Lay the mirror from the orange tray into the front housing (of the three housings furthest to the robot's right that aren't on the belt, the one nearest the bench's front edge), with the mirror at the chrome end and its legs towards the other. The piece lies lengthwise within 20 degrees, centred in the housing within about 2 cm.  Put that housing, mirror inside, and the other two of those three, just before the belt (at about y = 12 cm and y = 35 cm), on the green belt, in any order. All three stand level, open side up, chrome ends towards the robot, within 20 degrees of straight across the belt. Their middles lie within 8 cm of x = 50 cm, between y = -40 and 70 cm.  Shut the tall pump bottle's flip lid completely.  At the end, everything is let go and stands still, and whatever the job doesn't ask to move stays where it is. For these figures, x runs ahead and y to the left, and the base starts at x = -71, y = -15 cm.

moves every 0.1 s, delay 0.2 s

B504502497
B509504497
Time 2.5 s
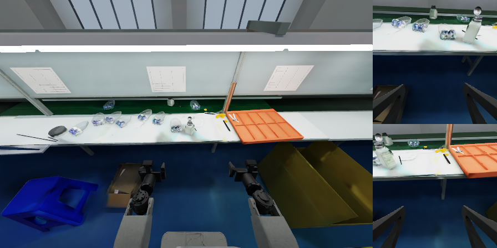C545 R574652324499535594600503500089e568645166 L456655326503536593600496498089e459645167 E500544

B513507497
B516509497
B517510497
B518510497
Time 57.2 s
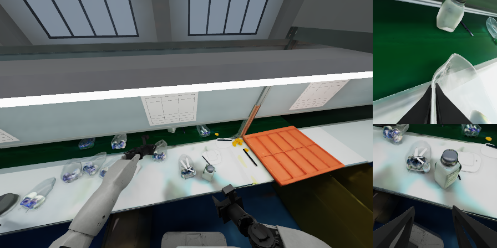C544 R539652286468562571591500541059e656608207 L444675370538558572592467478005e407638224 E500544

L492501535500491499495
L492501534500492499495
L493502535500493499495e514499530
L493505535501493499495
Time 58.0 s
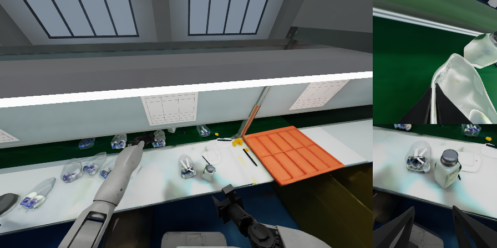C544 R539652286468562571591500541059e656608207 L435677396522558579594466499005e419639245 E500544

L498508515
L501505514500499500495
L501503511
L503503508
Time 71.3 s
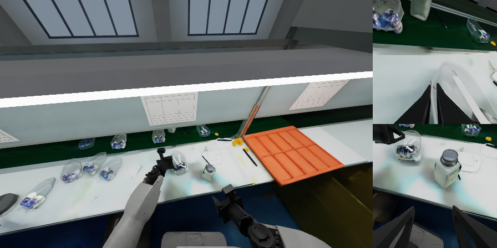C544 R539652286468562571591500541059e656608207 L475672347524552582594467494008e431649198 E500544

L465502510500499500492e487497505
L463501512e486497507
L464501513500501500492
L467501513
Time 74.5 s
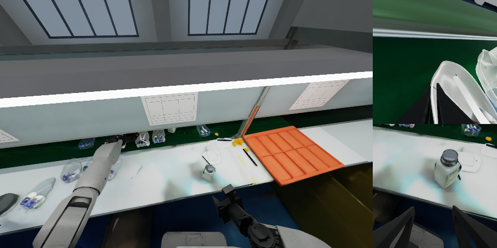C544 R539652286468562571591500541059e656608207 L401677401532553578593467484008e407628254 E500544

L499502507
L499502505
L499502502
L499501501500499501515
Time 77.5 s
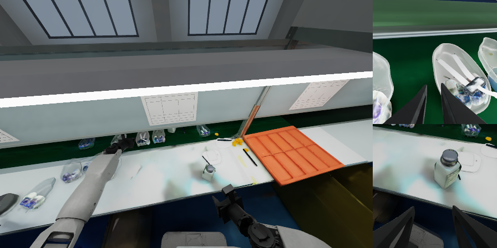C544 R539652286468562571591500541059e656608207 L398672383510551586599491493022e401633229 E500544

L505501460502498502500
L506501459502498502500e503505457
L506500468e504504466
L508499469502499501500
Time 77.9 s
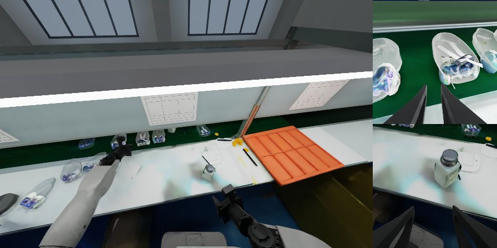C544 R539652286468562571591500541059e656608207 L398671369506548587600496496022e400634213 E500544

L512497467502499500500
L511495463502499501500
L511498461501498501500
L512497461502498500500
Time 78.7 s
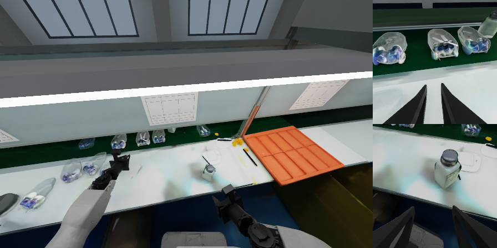C544 R539652286468562571591500541059e656608207 L405665343501542591600498499022e402632186 E500544

L508500475501499500500
L505500481
L503496483502499500500
L503496483
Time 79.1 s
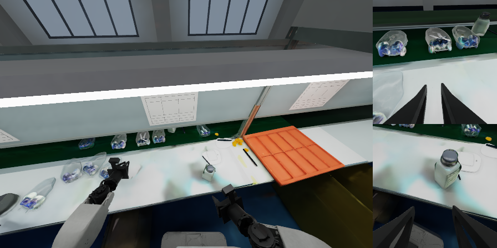C544 R539652286468562571591500541059e656608207 L408663332500540591600499500022e405630174 E500544

L505500484500499500500
L503501487
L502499491501499500500
L501499492
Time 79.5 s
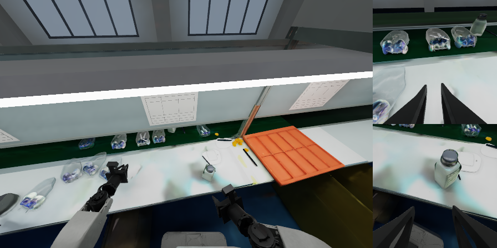C544 R539652286468562571591500541059e656608207 L410661326499539592600499501022e407628168 E500544

L501499492
L501499491
L501499492501499501500
L501501495e507503494
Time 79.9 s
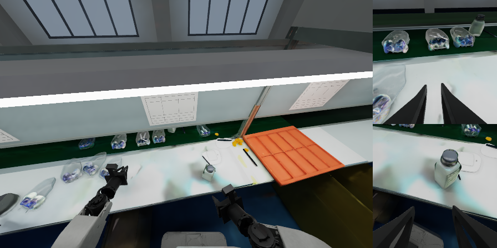C544 R539652286468562571591500541059e656608207 L410660324499538592600499502022e408627165 E500544

L501502497e507504497
hold
hold
hold
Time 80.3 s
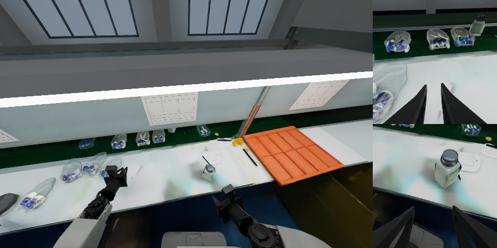C544 R539652286468562571591500541059e656608207 L410660322497538593600500503022e409627163 E500544

hold
hold
hold
hold
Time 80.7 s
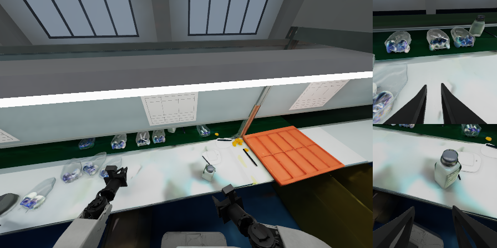C544 R539652286468562571591500541059e656608207 L410660322497537593600500503022e409627163 E500544

hold
hold
hold
hold
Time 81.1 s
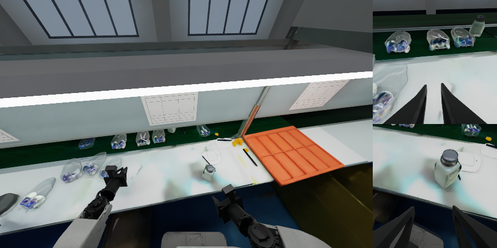C544 R539652286468562571591500541059e656608207 L410660322497537593600500503022e409627163 E500544

hold
hold
hold
hold
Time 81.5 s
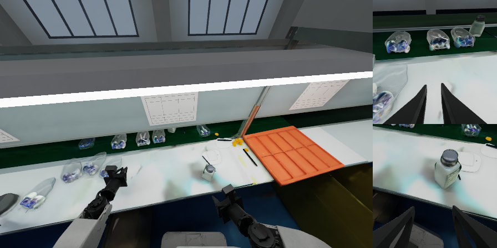C544 R539652286468562571591500541059e656608207 L410660322497537593600500503022e409627163 E500544

done
